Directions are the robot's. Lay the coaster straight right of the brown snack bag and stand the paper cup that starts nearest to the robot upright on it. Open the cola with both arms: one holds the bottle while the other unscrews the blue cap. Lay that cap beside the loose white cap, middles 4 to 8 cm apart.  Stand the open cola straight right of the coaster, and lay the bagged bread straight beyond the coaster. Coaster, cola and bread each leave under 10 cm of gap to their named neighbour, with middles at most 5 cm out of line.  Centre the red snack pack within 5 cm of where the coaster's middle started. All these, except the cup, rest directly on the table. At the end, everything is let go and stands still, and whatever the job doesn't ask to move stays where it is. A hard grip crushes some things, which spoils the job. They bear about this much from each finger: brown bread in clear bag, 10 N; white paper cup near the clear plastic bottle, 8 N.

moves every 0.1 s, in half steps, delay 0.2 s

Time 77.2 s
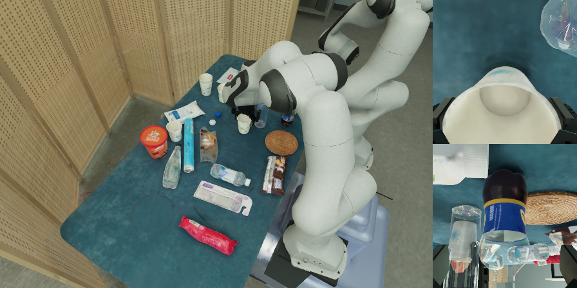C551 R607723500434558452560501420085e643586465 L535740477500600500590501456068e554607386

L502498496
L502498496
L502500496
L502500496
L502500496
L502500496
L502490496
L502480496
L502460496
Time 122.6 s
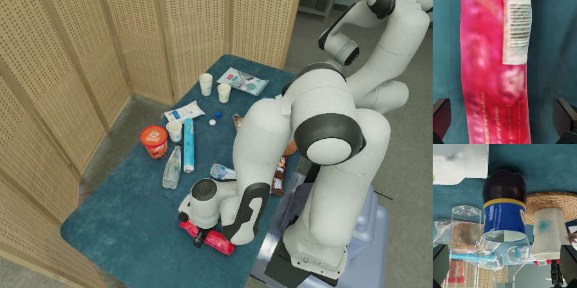C551 R607723500434558452560501420085e643586465 L493747342499600501547500588078e549589342

L495508496
L498506499
hold
hold
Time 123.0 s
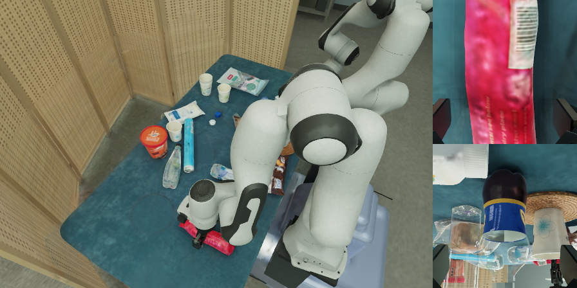C551 R607723500434558452560501420085e643586465 L492748341500600500547500588078e547590343

hold
L500496500
L500496500
L500496500
L500496500
L502496501
L502496501
L502496501500498500460
L502496501500498500460
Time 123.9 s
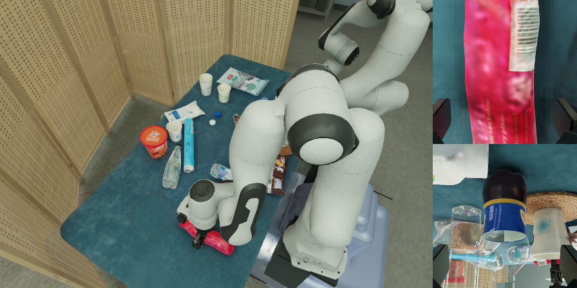C551 R607723500434558452560501420085e643586465 L492749341500600500547500588078e547590343

L502496501500498500460
L502496501500498500460
L504498502500498500460
L504498502500498500460
